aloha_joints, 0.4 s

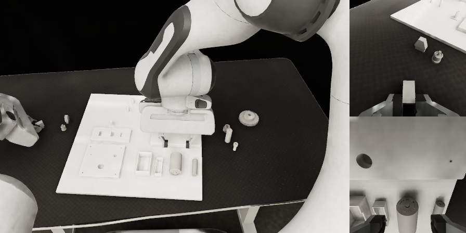R joints 12 28 10 -127 11 129 66, 404 -45 60, -46 6 -88, -12 -99 0, 50. L joints 70 54 -46 -127 5 166 136, 535 382 20, 30 -48 -83, -85 -53 0, 12. Camera -122 3 726, 69 -5 -73, -7 -100 0
[1.230, 0.936, -0.795, -2.210, 0.083, 2.902, 2.382, 0.15, 0.217, 0.483, 0.181, -2.219, 0.193, 2.255, 1.144, 0.65]

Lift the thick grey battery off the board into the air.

[1.254, 0.904, -0.821, -2.231, 0.074, 2.886, 2.375, 0.37, 0.223, 0.524, 0.185, -2.237, 0.199, 2.314, 1.142, 0.68]
